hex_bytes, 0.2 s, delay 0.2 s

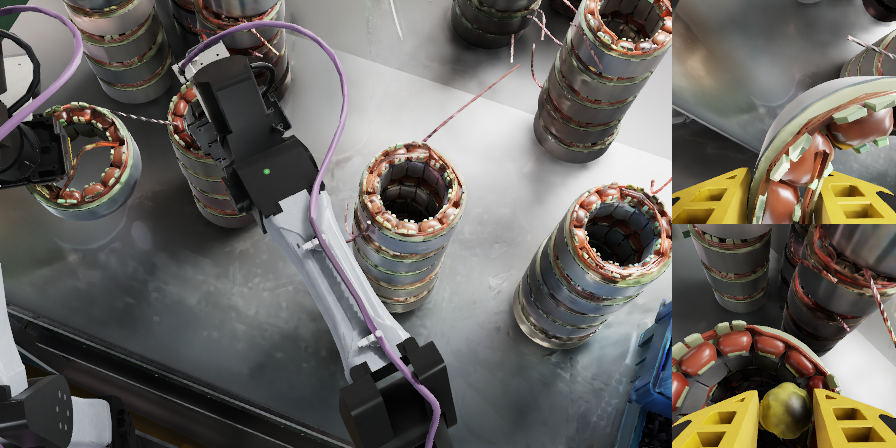R -131 861 516, -28 61 74, 86 -17 47, 26. L -321 781 398, -6 93 35, 99 1 16, 29. Camera 1100, 0 92 38, 100 0 0

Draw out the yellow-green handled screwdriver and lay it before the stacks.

95884E69D7BD8BB7F0FFF800800800800800800FFF
